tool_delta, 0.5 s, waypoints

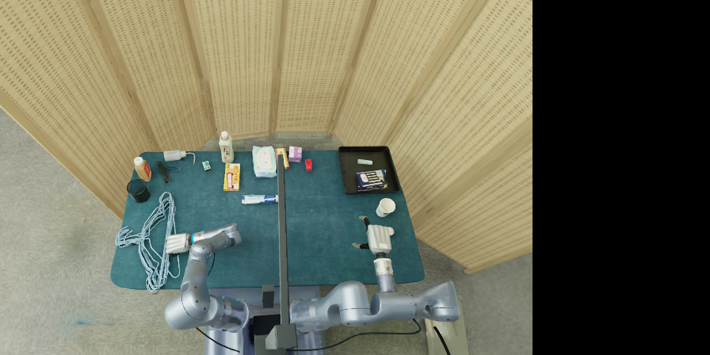R 406 1195 415, -60 65 47, 27 -39 88, 94, tips -15 71 149, -13 156 149, -25 78 87, -35 84 69, -49 88 54. L -376 1390 419, -29 94 18, -95 -26 -17, 12, tips -13 88 123, 0 103 155, 12 71 98, 28 78 86, 43 81 74. Camera 1413, 2 87 49, 100 -2 0

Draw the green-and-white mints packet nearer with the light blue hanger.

L500501498500500499488t500501497i500496498
